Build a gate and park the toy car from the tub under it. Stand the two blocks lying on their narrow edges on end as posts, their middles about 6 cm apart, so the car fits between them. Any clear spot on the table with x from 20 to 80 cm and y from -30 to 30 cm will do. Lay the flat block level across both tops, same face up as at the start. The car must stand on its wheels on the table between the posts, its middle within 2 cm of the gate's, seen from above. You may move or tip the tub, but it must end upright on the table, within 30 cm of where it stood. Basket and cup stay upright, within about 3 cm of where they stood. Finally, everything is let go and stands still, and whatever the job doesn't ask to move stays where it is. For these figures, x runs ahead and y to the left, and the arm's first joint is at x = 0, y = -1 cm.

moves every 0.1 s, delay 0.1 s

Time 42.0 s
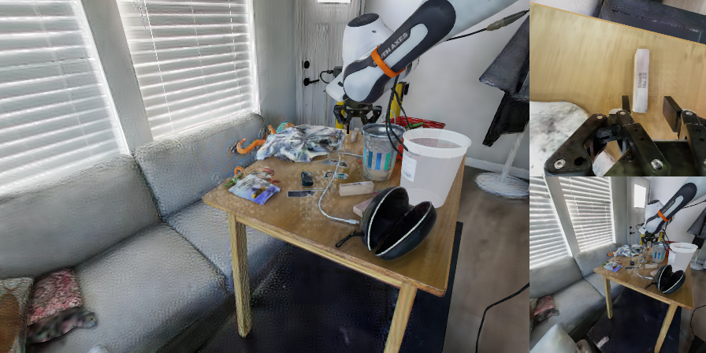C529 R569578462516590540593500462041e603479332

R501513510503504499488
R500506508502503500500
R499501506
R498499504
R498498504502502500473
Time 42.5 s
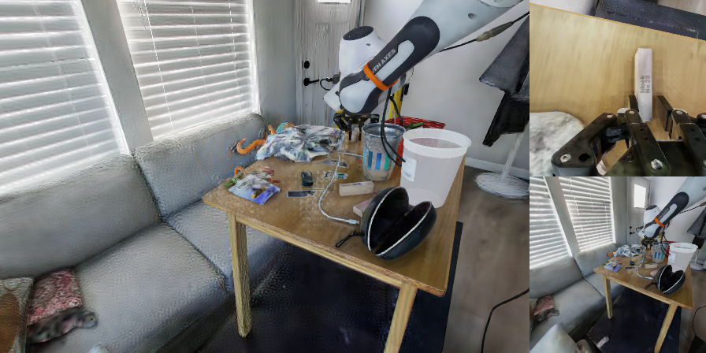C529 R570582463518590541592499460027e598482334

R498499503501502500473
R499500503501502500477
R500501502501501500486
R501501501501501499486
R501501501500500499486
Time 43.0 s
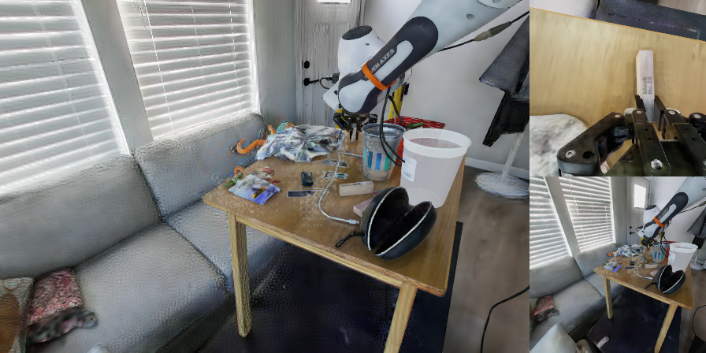C529 R570582464518589541591500459015e598482334

hold
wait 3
R501495499
R501490499
R498475496499501502490
R496460493498503504490
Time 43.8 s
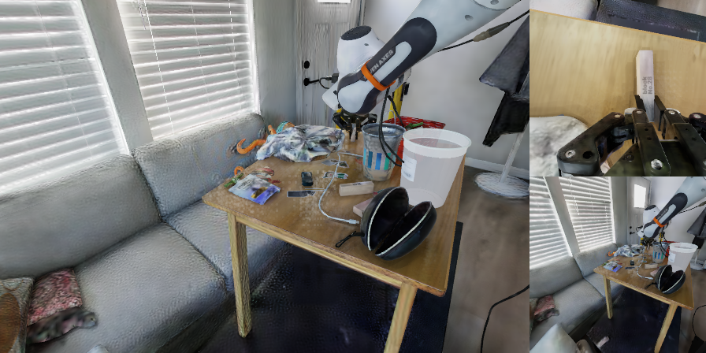C529 R569582465519589542591500459015e598482334

R490446484496508511490
R485438475493511517490
R476440463491517526490
R470446454490522533490e557470483
R467458449490527537490e563471484
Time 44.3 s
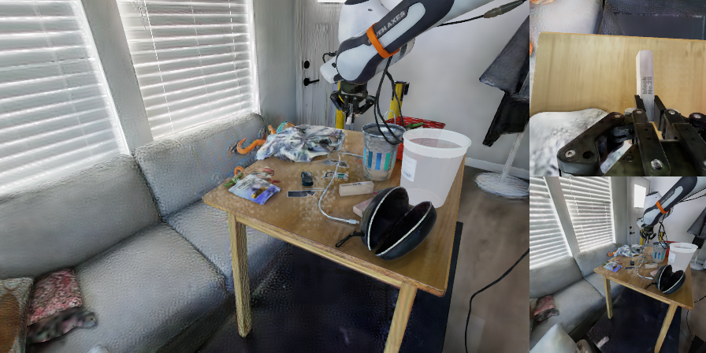C529 R564565463510592539584513447015e606478331

R465469445491529538490
R466482442491532537490
R468491443493533536490
R470497445494533534490
R471500447495532533490
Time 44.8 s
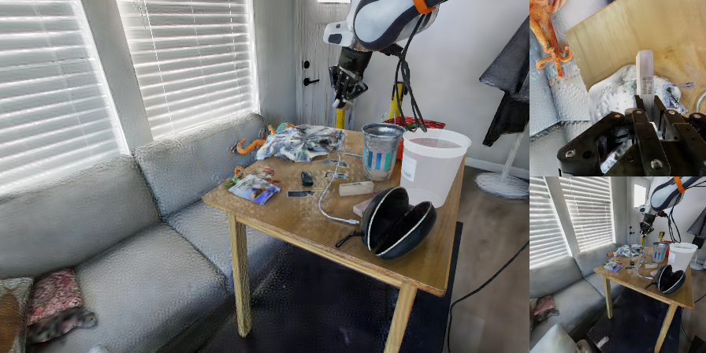C529 R551551450487591539543541420015e624470327

R470500447496533532490
R471499448497535531490
R474499452497535528490
R482501462497526521490
R483502464498526520490
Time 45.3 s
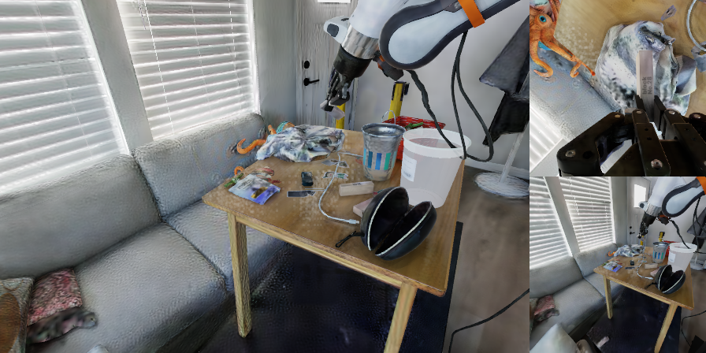C529 R540549436475584548488546412015e638468327

R490502474499519515490
R488501472499522516490
R492501476499517513490
R489500472500521516490
R492500477500516513490
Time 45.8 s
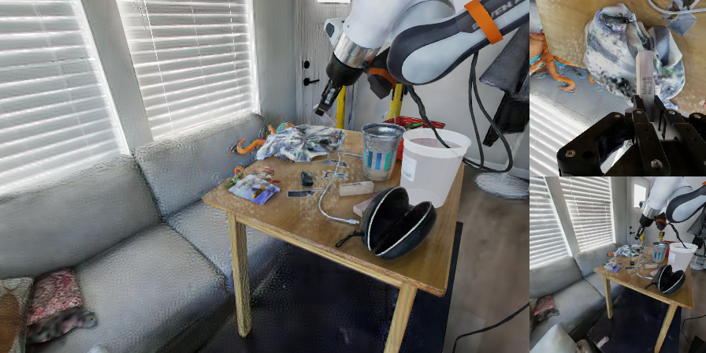C529 R533549429476580555454541421015e638468324

R488501472501523517490
R485501467502528520490
R483502463504533522490
R481503461505535523490e497500497
R480504461508537524490e490500498
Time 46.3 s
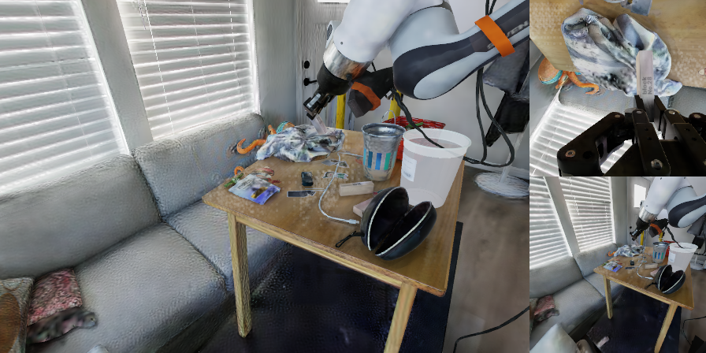C529 R527549420478573565424529442015e636468322

R478505462511538524490
R476507462515538523490
R473509464518538522490
R473513469519533517490
R474517476519528513490
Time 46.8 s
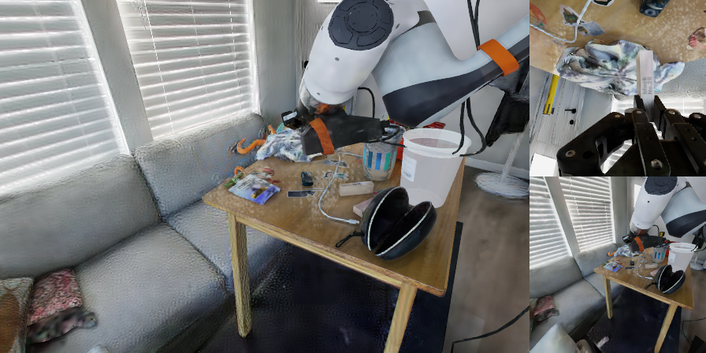C529 R520553405495559581401509487015e628468319

R480520487515519508490
R486521495511512505490e453514482
R492519501507506502490e467511484
R497515503505503501490e478508485
R498510501503501500490
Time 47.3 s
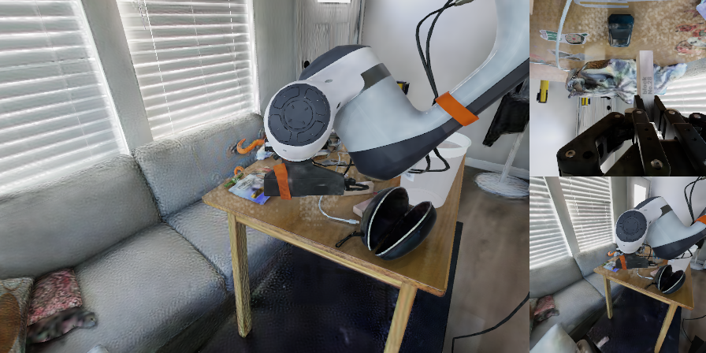C529 R514563400508547588400500509015e610472315

R497508499
R498504498
R498501498
R498499498
R498498497
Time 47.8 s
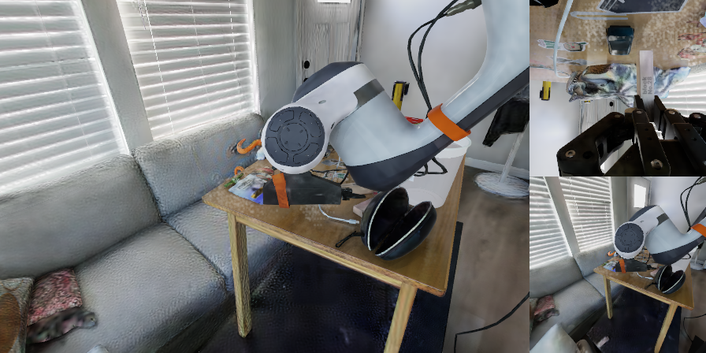C529 R514566401509545589401500510015e606474313

R498499497
R498499497
R499500498
hold
hold
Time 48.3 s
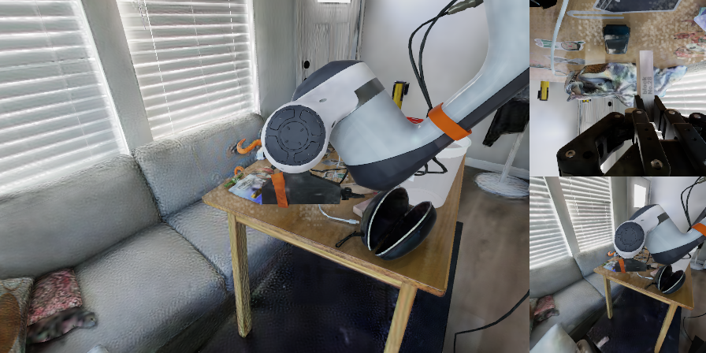C529 R513565400508545589400499509015e606474312

hold
hold
hold
hold
R501502500
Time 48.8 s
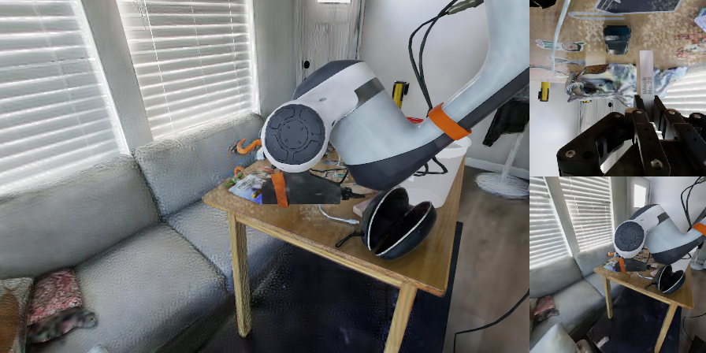C529 R513565400508545589400499510015e606474312

R501504500
R501510500
R501515500
R502518500
R502518501500502500490
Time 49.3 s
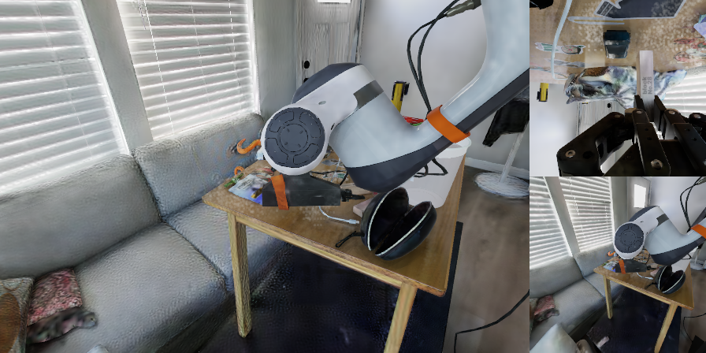C529 R513567400508546589400501509015e605474312

R503515501
R502511501
R501506502
R501505502500501503490
R501505502500501503524
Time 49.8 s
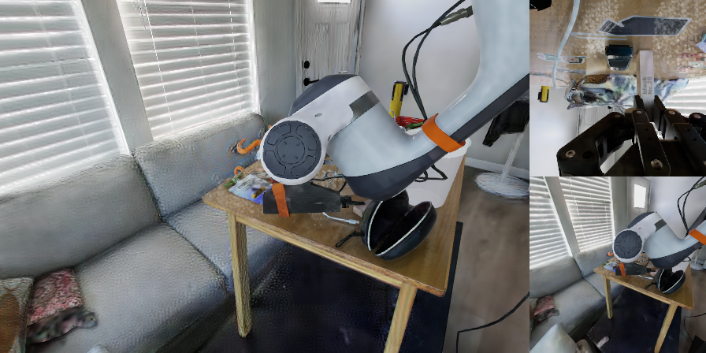C529 R514570400509546588400502509015e603475311

R501505502500501503524
R501505501500501503523
R502504501501501502514
R502502501
hold
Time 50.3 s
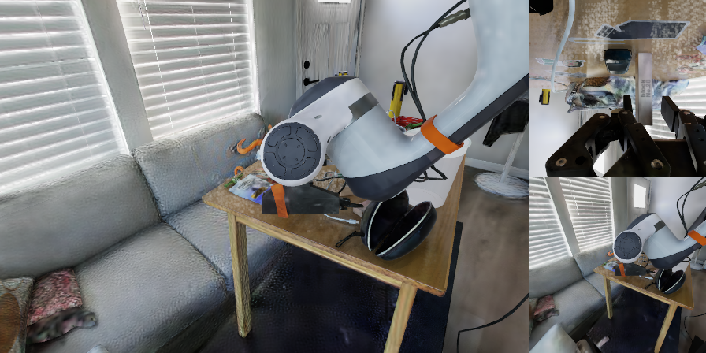C529 R514571400509546588401500510039e603476311

hold
hold
hold
hold
R500498499
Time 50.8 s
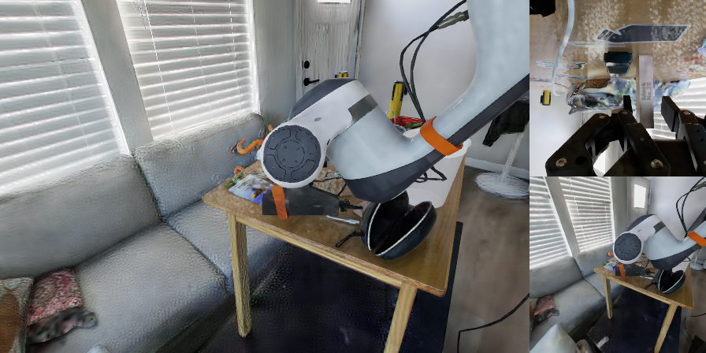C529 R514572400510546588401500511039e602476311

R500498500
R501493498
R501488497
R501474492499500500500
R502461488498499500500
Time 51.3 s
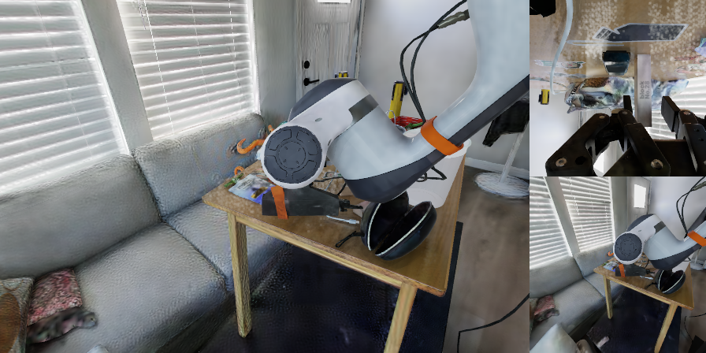C529 R513571400509545589401499510039e604475312

R505456485493494499500
R507455483488489498500
R514469483479481496500
R519483482471474495500
R523498482464468493500
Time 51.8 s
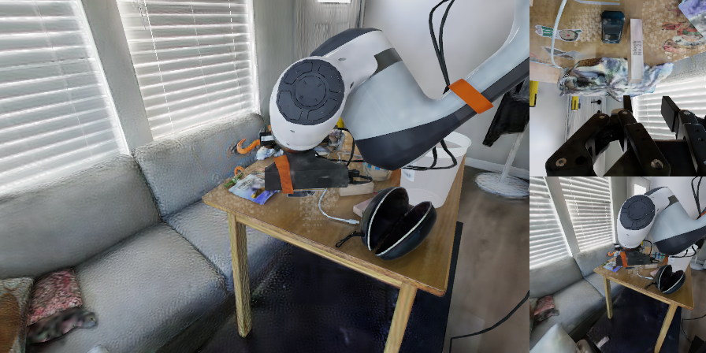C529 R512558396499554584400500499039e617471316

R527505482460466490500
R526507481459464487500e568503545
R522508479461464486500e553508545
R513508479470471489500
R509509476471469486500
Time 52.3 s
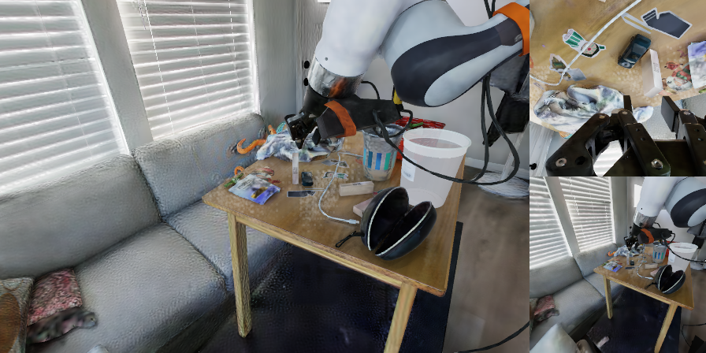C529 R521558394483586549408503462039e640469328

R510509476471467482500
R511508477470465477500
R510503481472465475500
R507501485476468475500
R503496488483473479500
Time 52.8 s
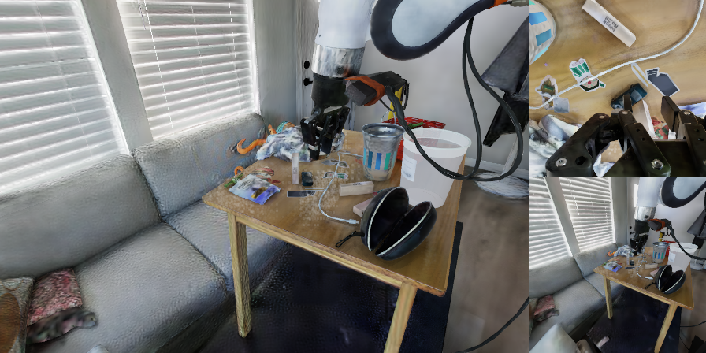C529 R527563388492599508429500429039e641472338

R502491490487474479500e451507508
R502487491491478482500e463510514
R506487489489474477500
R512492489486470471500
R514498490485466466500
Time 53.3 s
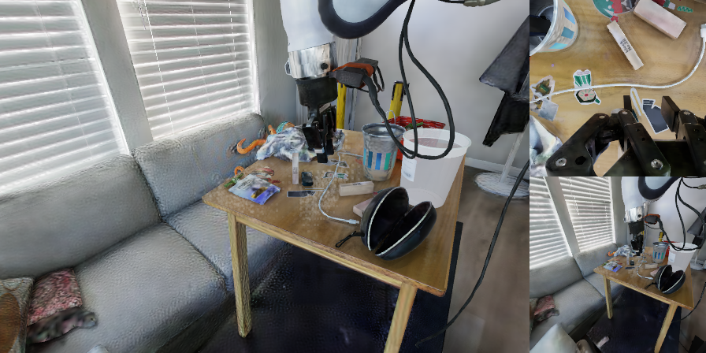C529 R531562385520598495454505411039e626476344

R511504489484465463500
R509510490486467464500
R507512490488470466500
R506515492491477473500
R505516494493482480500
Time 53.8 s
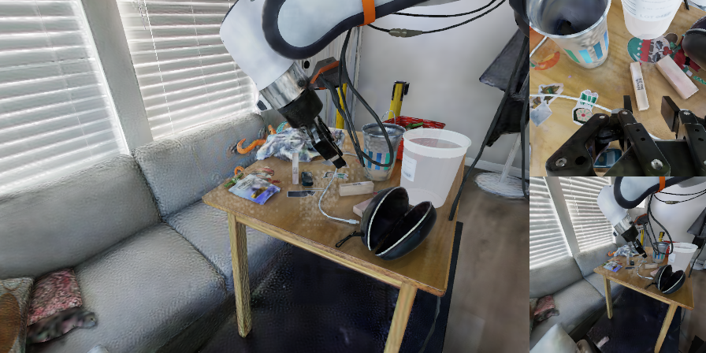C529 R538565382561580501494506400039e609489356

R504513496494489488500
R504510498495494492500
R503503499496496495500
R502499499497497496500e493500494
R501496497497497497500
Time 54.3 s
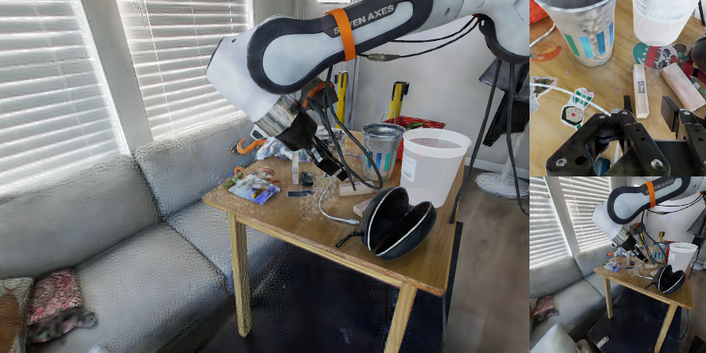C529 R539571382569572505505503400039e602495359

R500495496497497497500
R499494495498497497500
R499494495498497498500
R500494495498498498500
R501494496
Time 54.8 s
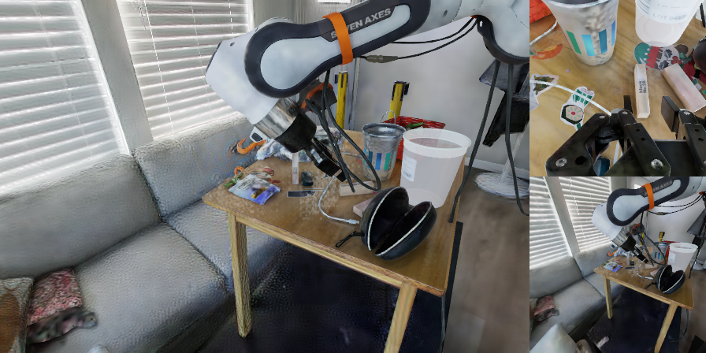C529 R539571382570571506507502400039e601495358

R502495497
R502497498
R502499498
R502501499
R501502499
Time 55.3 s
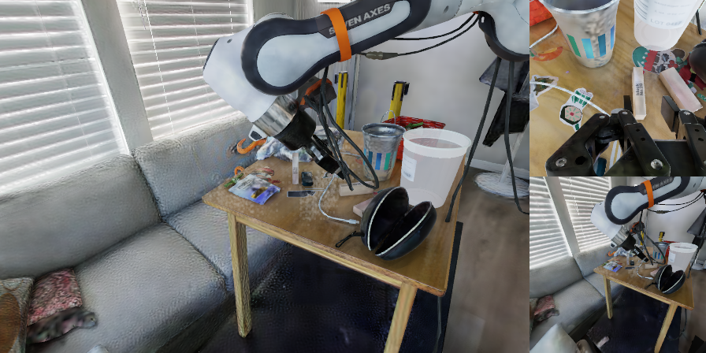C529 R539569381571570506508500400039e600494357

R501502499
hold
hold
hold
hold
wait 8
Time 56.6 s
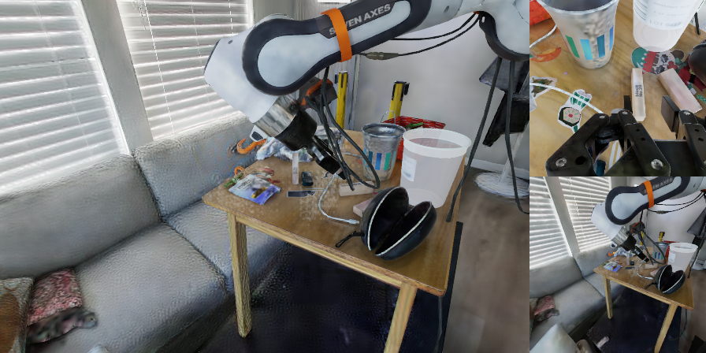C529 R539569381571570505508500400039e601494357

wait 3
R500504501
R501508501
R505516501
R508523502
R511527502
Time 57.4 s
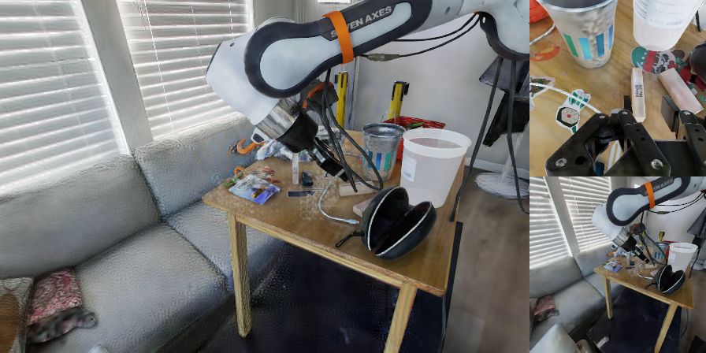C529 R540571381571570505508500400039e601494357

R512528502
R510522502501500500488
R506515501501499500488
R502508501501499501491
R499504501
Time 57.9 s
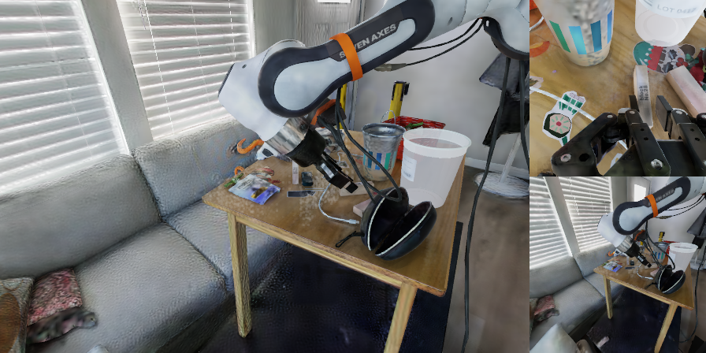C529 R544579381571570504507499400027e604494359

R498502502
R498501502
R498500502502500501474
R499500502502499500474
R499500503502499500477
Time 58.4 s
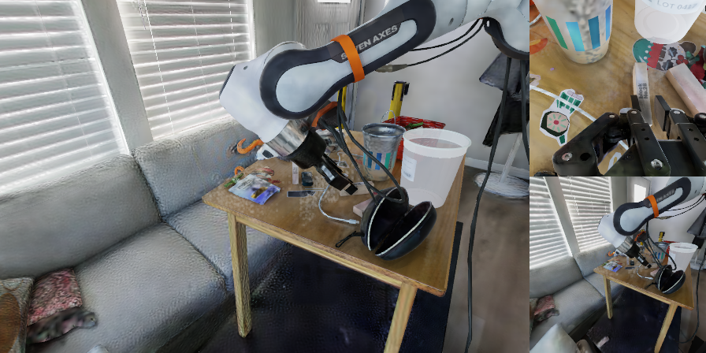C529 R544580381571571504507499400019e604494360

R500500503501499500486
R500500503501499500486
R500500503501499500486
R500500502
hold
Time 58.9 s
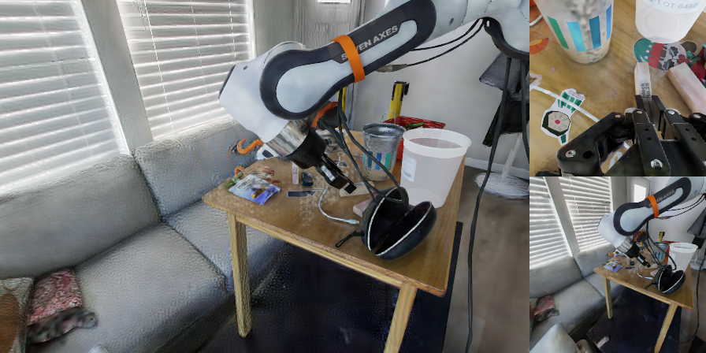C529 R544580381571571505507500400014e604494359

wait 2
R500494501
R500489501
R496474503499496505490
R493459506498492509490
R487451511495483518490e536459471
R485449516493477524490e550449460
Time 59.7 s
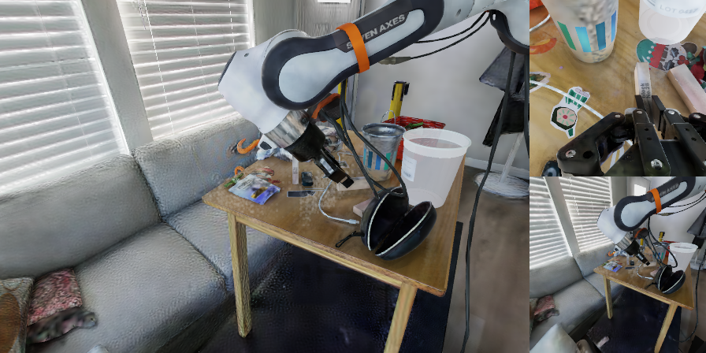C529 R541575382566575508512500401014e607491357

R486456519490470530490
R490465518487468531490
R499479513490475522490
R501487515488475521490
R496492515484473523490
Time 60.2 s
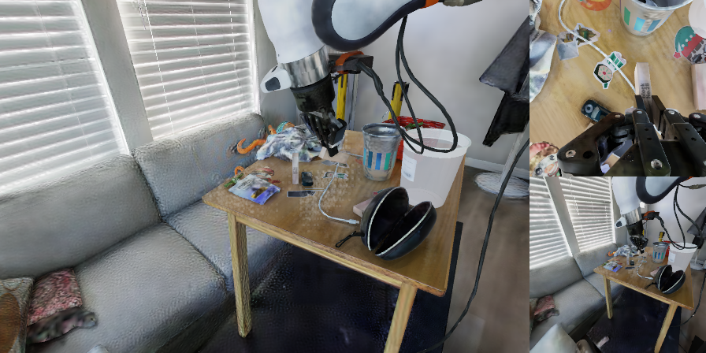C529 R534561390530594515544500410014e626477346

R490490515477469527490
R488487518472467529490
R485485515465465530490
R483484512460463531490
R482483508456464529490
